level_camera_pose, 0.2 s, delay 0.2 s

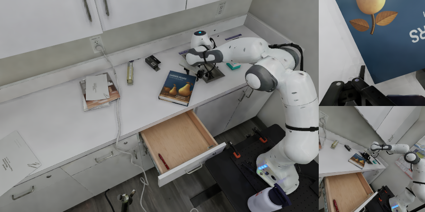R 233 959 954, 2 100 -2, -75 3 66, 79. Camera 983, 0 80 59, 100 0 0
R558740488502600498425503566079

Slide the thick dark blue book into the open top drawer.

R541741486498600502413497549079
